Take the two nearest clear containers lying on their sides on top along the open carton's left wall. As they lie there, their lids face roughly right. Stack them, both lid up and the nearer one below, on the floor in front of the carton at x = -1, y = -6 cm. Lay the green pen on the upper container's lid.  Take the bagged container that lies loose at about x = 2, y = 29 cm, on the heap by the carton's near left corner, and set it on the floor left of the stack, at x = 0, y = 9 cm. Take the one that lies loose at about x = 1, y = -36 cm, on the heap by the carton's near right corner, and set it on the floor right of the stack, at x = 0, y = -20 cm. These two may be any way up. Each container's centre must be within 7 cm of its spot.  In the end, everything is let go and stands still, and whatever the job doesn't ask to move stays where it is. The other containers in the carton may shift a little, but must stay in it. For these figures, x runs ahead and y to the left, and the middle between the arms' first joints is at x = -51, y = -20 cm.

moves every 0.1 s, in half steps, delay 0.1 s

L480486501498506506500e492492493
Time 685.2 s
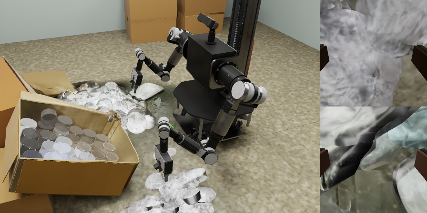C534 R449800749474596490467500594074e515789790 L508799518499600499463501593074e571776534

L427448508489522517500e468470476
L374400518481542529500e442442455
L347362534474556537500e428416442
L345342552469562540500e424400439
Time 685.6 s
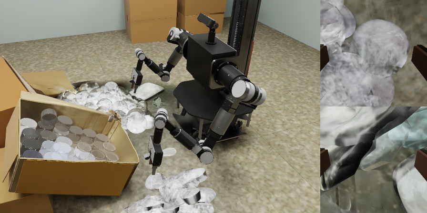C534 R449800749474596490467500594074e515789790 L488784522481598491485506599074e563767527

L365344566467562537500e430392441
L398364569468556529500e444396450
L432398558474542520500e458412463
L464440534483524511500e477446477
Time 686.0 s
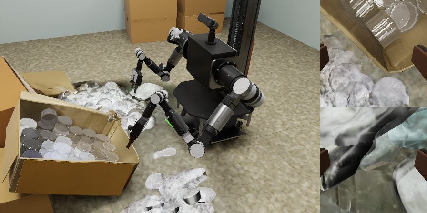C534 R449800749474596490467500594074e515789790 L461753536452586485524530592074e550747516

L488478510494510504500e492478493
L497496501
hold
hold
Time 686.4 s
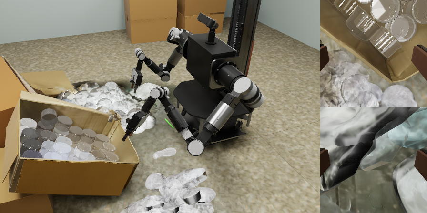C534 R449800749474596490467500594074e515789790 L458748539447584485530535589074e547741514

hold
L494504498497502497500e497498503
L481518495493506495500e493498508
L464532493488512493500e491500512
L451548489483518489500e487500519
L442560483479524488500e485500522
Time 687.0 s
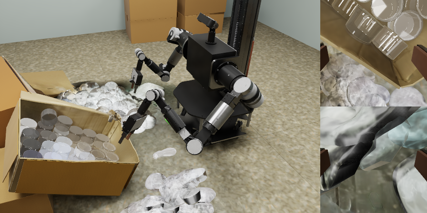C534 R449800749474596490467500594074e515789790 L452754538450585482538540583074e546741516

L441570476476526485500e482500525
L444576473472528483500e481498529
L449576471472530483500e482498527
L456576469473528482500e482498527
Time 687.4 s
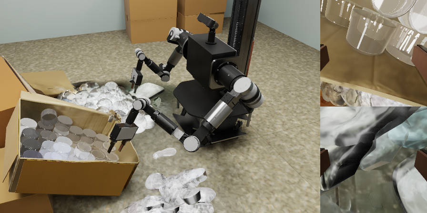C534 R449800749474596490467500594074e515789790 L439769532455586475560549563074e542741521

L464570470475526482500e482496527
L475558474478524484500e488498521
L484542479483518488500e490498516
L491524488492510493500e495498509
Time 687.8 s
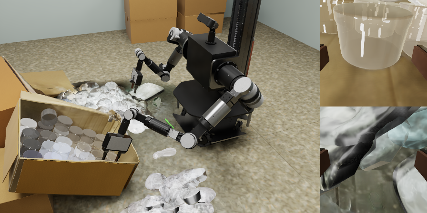C534 R449800749474596490467500594074e515789790 L432784526460586468576550540074e539741526

L497508497e499500504
hold
hold
hold
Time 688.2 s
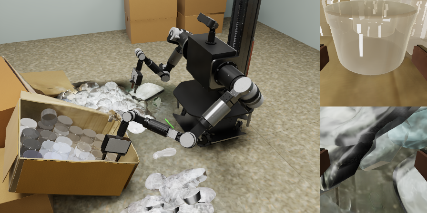C534 R449800749474596490467500594074e515789790 L431786525461586467579549537074e539741527

hold
L498502499
L496504499
L496506499
L496506499
L498506499
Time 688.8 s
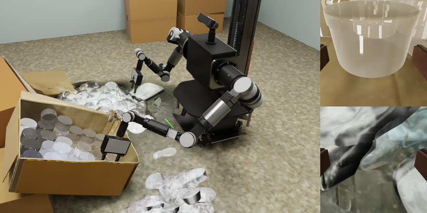C534 R449800749474596490467500594074e515789790 L430787525461586467579549537074e538740527

L498504499
L498504499498500499500
L498506499
L498506499
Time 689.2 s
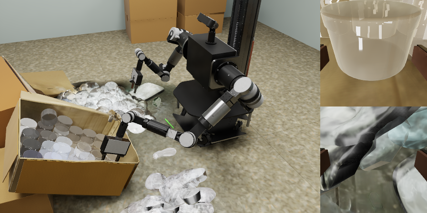C534 R449800749474596490467500594074e515789790 L430788524462586466579549537074e538740528

L498504499
L498504499
L498506499
L498506499
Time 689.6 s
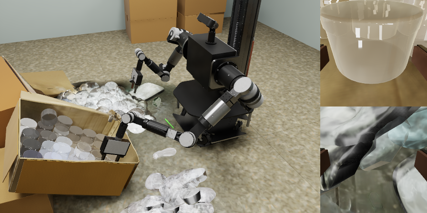C534 R449800749474596490467500594074e515789790 L430788524462586466579550537074e538740528

L498504499
L498504499
L498504499500502500460
L500502500500502500460
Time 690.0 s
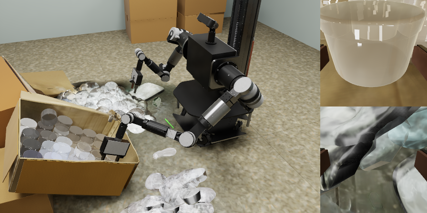C534 R449800749474596490467500594074e515789790 L429789524462586467579549536073e538741528

L500502500498500499460
L500502500498500499460
L500502500500500500460
hold
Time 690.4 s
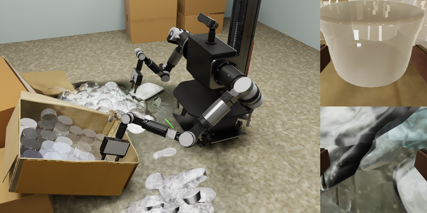C534 R449800749474596490467500594074e515789790 L429789524462586466579550536072e538740529

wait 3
L500498500
L502496501
L502490501
L502486501
L504480501
L506476502
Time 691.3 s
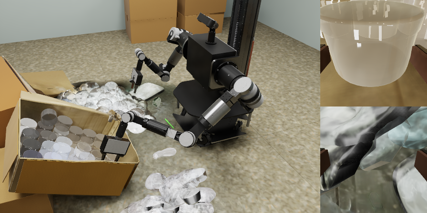C534 R449800749474596490467500594074e515789790 L430787525462586466579549536071e538740528

L509470505
L512464507
L518458509
L522454510
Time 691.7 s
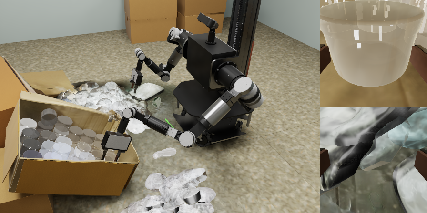C534 R449800749474596490467500594074e515789790 L433779526462586466579549536071e538739526

L527450514
L532446518
L538446524
L545448529
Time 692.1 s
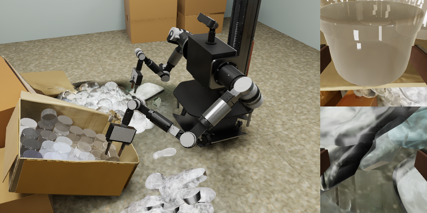C534 R449800749474596490467500594074e515789790 L440768529462586466579549536071e538738524

L550450533
L553452536
L549458535
L544462531
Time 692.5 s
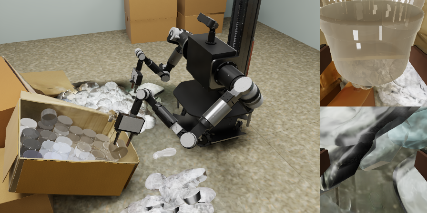C534 R449800749474596490467500594074e515789790 L451757537462586466579549536070e539738524

L522480516
L502496505
hold
hold
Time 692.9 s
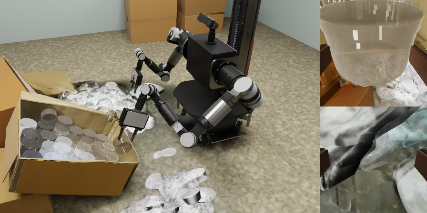C534 R449800749474596490467500594074e515789790 L456753540462586466579550536069e538738525

L515512518504500495490e500506506
L555536560513504481490e499516521
L602554601519510464490e497530537
L632552616518516456490e497536550
L638538606514518456490e499536551
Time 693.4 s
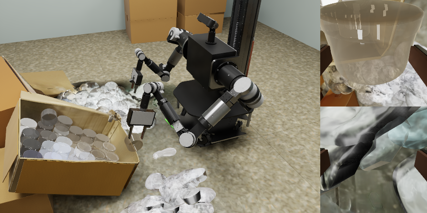C534 R449800749474596490467500594074e515789790 L473761555479595477589529535069e538742530

L619522577509518463490e501530545
L573510544506514479490e501520528
L524502515503504492490e500508511
hold
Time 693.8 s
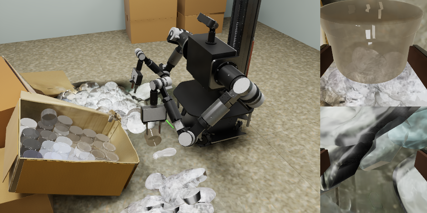C534 R449800749474596490467500594074e515789790 L493765569499599484596506526067e538748538

hold
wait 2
L496526499e511514500
L488590493505496498490e537550497
L487662483509496493490e570586494
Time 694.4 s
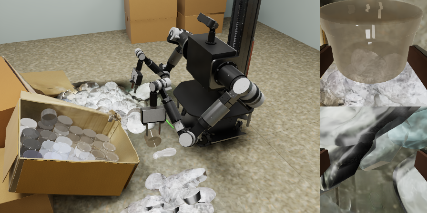C534 R449800749474596490467500594074e515789790 L492771569499599485596505527066e541751538

L500710466505498493490e596602494
L520720452498500493490e606600496
L535690451496504494490e596580501
L531620467495504496460e563548502
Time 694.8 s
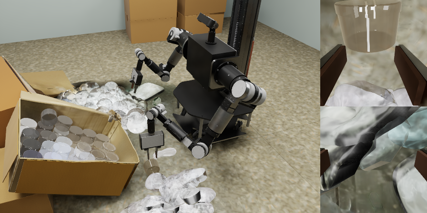C534 R449800749474596490467500594074e515789790 L492813561502599487596501527039e559770537

L518546485497502497464e523516502
L505508498499500497487
hold
hold
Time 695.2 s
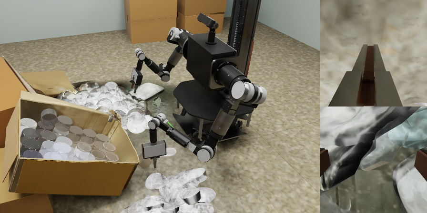C534 R449800749474596490467500594074e515789790 L495824558504599485597500526000e566775537

hold
hold
hold
hold
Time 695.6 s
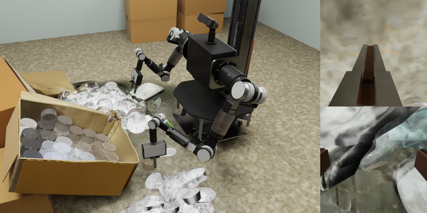C534 R449800749474596490467500594074e515789790 L495824558504599485596500526000e566775537

L500500500500500500540
L500500500500500500540
L500500500500500500540
L500500500500500500534
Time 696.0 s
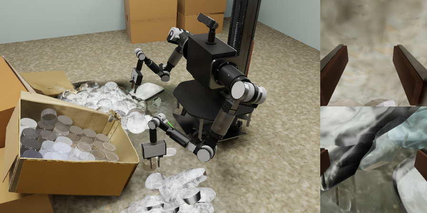C534 R449800749474596490467500594074e515789790 L495824558504599485596500526047e566775537

L500500500500500500520
hold
hold
hold
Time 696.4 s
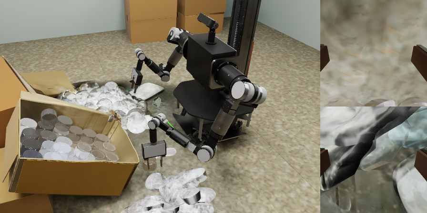C534 R449800749474596490467500594074e515789790 L495824558504599485596500526074e567776538

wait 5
L498506512507496505500e512508502
L494520545522484516500e539528510
L494528576538468529500e573550522
L493520589551454536500e602560531
L493500583557446538500e620560539
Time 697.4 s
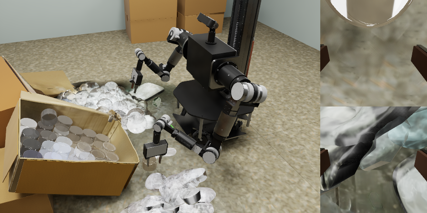C534 R449800749474596490467500594074e515789790 L493827570487599507589509545074e577782541

L494478557555442535500e625552541
L498464529550444531500e618540539
L504464506539454523500e597526531
L508478496523474513500e559512519
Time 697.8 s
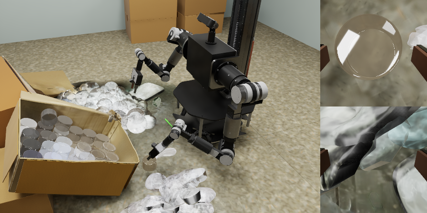C534 R449800749474596490467500594074e515789790 L490821581453583531559503580074e601792548

L505494498507492505500e523504508
hold
hold
hold
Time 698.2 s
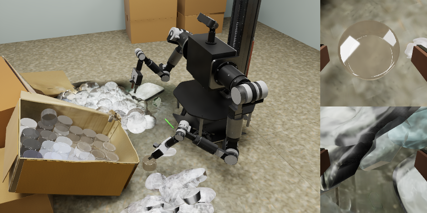C534 R449800749474596490467500594074e515789790 L491819580448579532553500585074e608794551

hold
L504510499503494503500
L510520497504490506500
L514526497504488506500
L513526498504488506500
L511522498503492503500
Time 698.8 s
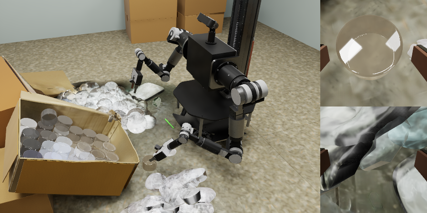C534 R449800749474596490467500594074e515789790 L493823580441575530546500589074e616795555

L510522497501492504500
L510524497502490507500
L513526498504490506500
L511526498503490503500
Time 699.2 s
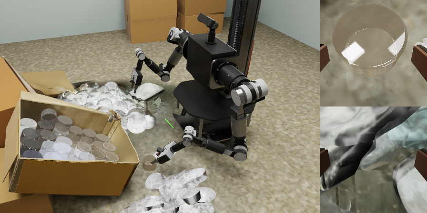C534 R449800749474596490467500594074e515789790 L494828579436572527540500592074e624795560

L511524498503492503500
L507514498
L502514501
L499516502497498501500
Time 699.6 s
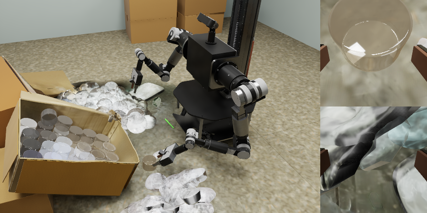C534 R449800749474596490467500594074e515789790 L496832579433570526535499594074e629795564

L500518500
L499516502e504500484
L500514500e502500482
L498512499
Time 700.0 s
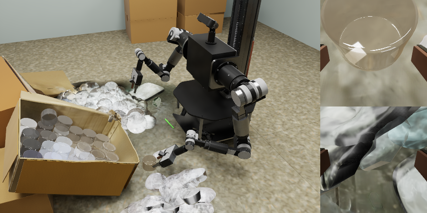C534 R449800749474596490467500594074e515789790 L496835579432569524534500594074e630795564

L498512499
L500510500
L500506500
L498506499
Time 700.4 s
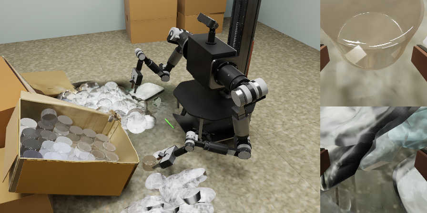C534 R449800749474596490467500594074e515789790 L495837579432570524534500594074e630795563

L497508501
L497506501
L496506501
L496504501
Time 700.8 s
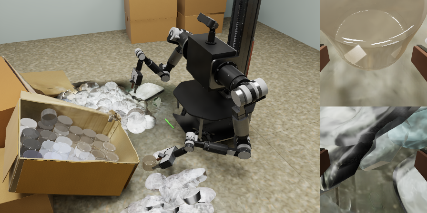C534 R449800749474596490467500594074e515789790 L495839579432570524534500594074e630795563

L497504501
L498504499
L498504499e500500489
L497504501
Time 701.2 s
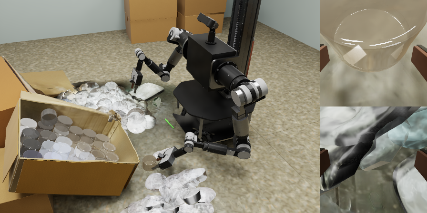C534 R449800749474596490467500594074e515789790 L494840579432570524534500594074e629795563

hold
L497500501
L496500501
L496500501
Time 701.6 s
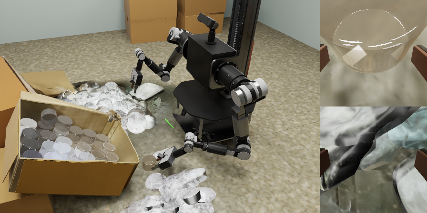C534 R449800749474596490467500594074e515789790 L494840580432570524534500594074e629795562

L496500501
L495500502
L495500502
hold
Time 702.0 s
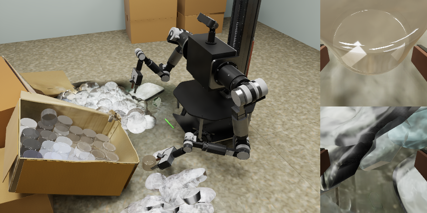C534 R449800749474596490467500594074e515789790 L493840580432570524534500594074e628795562

L498500499502500501484
L498500499502500501484e500500489
L501500498500500500489
L500500500500500500489
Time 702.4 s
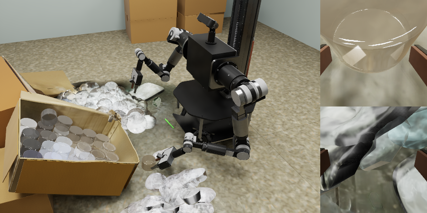C534 R449800749474596490467500594074e515789790 L493840580432569525534500594069e628795562

L500500500500500500489
hold
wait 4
L500500500500500500514
L500500500500500500506
